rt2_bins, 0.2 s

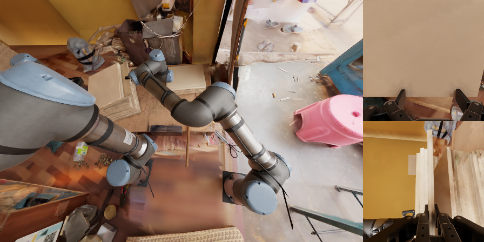R 572 470 205, -3 99 -11, 5 -11 -99, 13. L 368 691 187, 0 1 -100, -91 -42 -1, 88. Camera 72 -21 765, 37 12 -92, 14 -99 -7

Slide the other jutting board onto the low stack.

0 128 128 130 126 127 128 254 128 128 128 128 128 128 0
